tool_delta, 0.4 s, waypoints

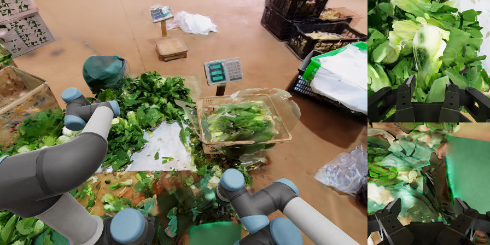R 160 863 228, 0 100 0, -17 0 -98, 85. L -472 783 623, 14 98 12, 66 0 -76, 42. Camera 987, -1 77 64, 100 1 0

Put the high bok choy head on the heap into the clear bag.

R500500500500500500501 L610503478497500528460
